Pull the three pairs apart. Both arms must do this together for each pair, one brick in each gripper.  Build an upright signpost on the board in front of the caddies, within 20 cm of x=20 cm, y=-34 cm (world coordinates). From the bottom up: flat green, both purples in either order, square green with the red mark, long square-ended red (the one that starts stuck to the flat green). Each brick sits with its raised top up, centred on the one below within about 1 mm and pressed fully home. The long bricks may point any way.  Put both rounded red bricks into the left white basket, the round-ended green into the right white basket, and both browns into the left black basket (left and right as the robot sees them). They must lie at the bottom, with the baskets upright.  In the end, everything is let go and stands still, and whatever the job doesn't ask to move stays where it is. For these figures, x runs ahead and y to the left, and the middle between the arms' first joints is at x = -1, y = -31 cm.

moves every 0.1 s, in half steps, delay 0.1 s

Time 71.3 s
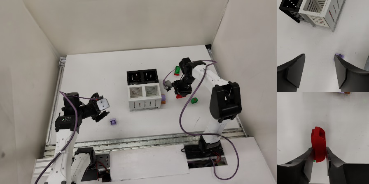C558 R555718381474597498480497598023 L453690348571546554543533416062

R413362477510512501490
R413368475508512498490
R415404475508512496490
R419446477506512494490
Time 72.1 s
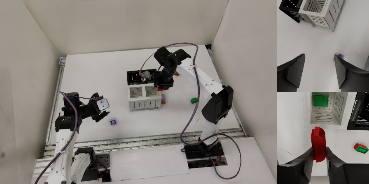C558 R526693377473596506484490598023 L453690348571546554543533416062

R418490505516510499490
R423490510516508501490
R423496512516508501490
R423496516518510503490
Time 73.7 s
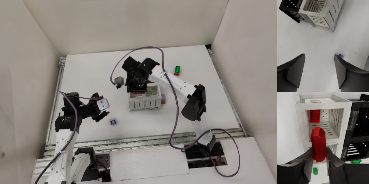C558 R494697375475596516491481598023 L453690348571546554543533416062

R471492512514502505490
R475490511514500505490
R481486513512500505490
R485486515512500505490
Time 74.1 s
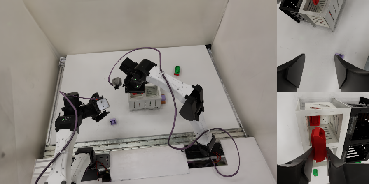C558 R492698374476595517491480598023 L453690348571546554543533416062

R485486513512500505490
R487488511512500505490
R489488511510500505490
R492490508508500504490
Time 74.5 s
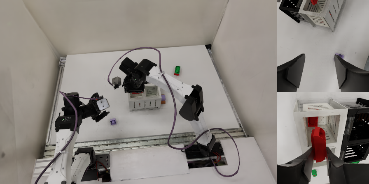C558 R491698376475595520492478597023 L453690348571546554543533416062

R496492504
R500494502
R502494498
R504496496
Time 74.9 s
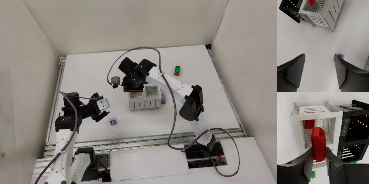C558 R490697377474594522492475596023 L453690348571546554543533416062

R504496494
R504496496
R502494496
R502492496
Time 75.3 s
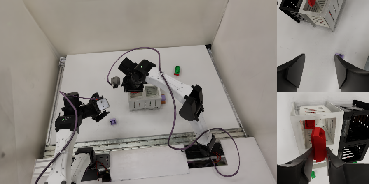C558 R490698377474594522492475597023 L453690348571546554543533416062

R502492498
R502492498
R496494500498502500490
R492496500498504500490
R492510504
R492530508
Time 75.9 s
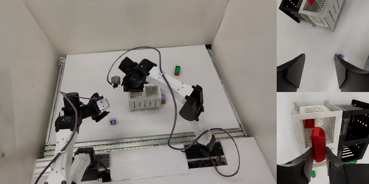C558 R490696376473594523493474596023 L453690348571546554543533416062

R495550510496502496490
R495560514496502496490
R495556516
R493552522
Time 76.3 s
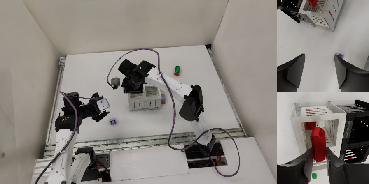C558 R490701376475594521493476597023 L453690348571546554543533416062

R493550524
R493546524
R493544524
R495540524
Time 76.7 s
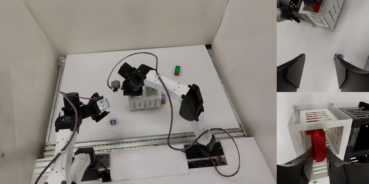C558 R489707377475595521493477597023 L453690348571546554543533416062

R497534524
R499526522
R501526520
R501528518
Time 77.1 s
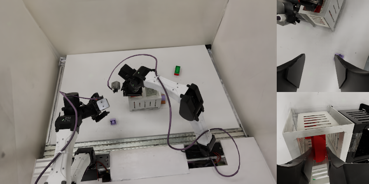C558 R489710378475594522493476597023 L453690348571546554543533416062

R503530518
R503530520
R501526518
R503522516
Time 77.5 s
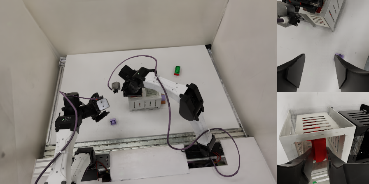C558 R489713379474594522494476597023 L453690348571546554543533416062

R501520514
R503520514
R503518512
R503518512
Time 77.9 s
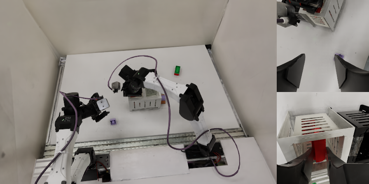C558 R488713379474594523494475597023 L453690348571546554543533416062

R503518510
R502518508
R500518502
R498518500
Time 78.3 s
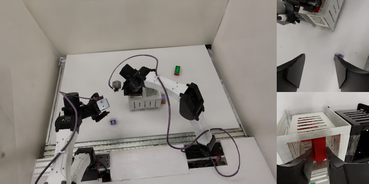C558 R489713381474594523495474597023 L453690348571546554543533416062

R498516498
R498512498
R498504498
hold
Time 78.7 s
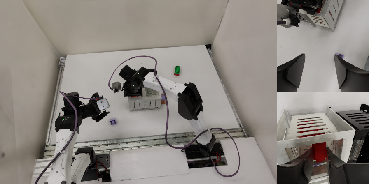C558 R489715381475594522494476597023 L453690348571546554543533416062

R498496498
R498496498
R500496498
R500496500
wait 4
R500496500500500500514
R500496500500500500506
hold
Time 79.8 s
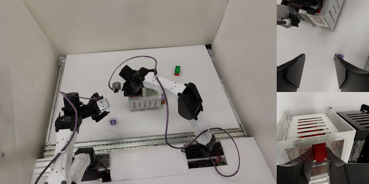C558 R489716381475594522494476597028 L453690348571546554543533416062

hold
hold
hold
hold
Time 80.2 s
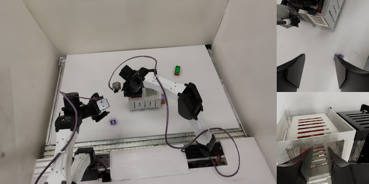C558 R489716381475594522494476597029 L453690348571546554543533416062

hold
hold
hold
hold
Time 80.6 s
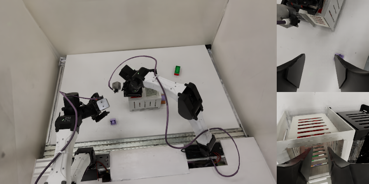C558 R489715381475594522494476597029 L453690348571546554543533416062

hold
hold
R500492496
R500482494
R500466492
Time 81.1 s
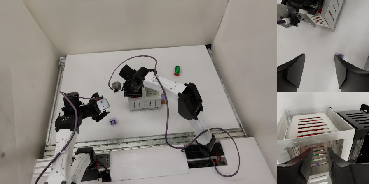C558 R489715381475594522494476597029 L453690348571546554543533416062

R503454490
R503438484
R505428476
R505434474
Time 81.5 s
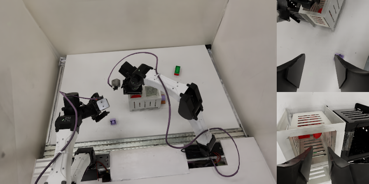C558 R489707381474594523494475597029 L453690348571546554543533416062

R508448470
R510474472494502494500 L530496506510496495500
R511490477494504492500 L559492513521490489500
R509502482494504494500 L565492516523488487500
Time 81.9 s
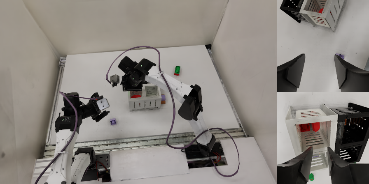C558 R489697379472593523493474596029 L454689349571545555543535417062

R512502493496508496500 L571488524525482483500
R520498501498512498500 L564482542527470479500
R520494503500512500500 L554486545523470481500
R543490520504522504504 L560484541525470479500
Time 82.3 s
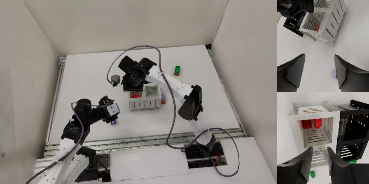C558 R490696377473594522493475597029 L468689347574534559544543421062

R564484534505530510500 L551472549529466478500
R580478544509536513500 L554472545529466476500
R581462555515542521505 L562474540531470476500
R573458558521542525505 L562466543534466472500
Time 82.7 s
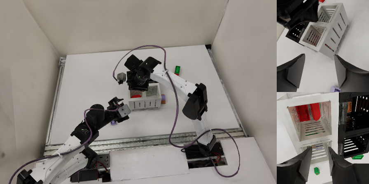C558 R499698381476594523504477597033 L479689350571524566551547428062

R559468551519538523500 L554464541534468472500
R559476553519540521500 L547458547530472474500
R563480562519542521500 L537456552524476473500
R557484553517540519500 L527456550519480477500
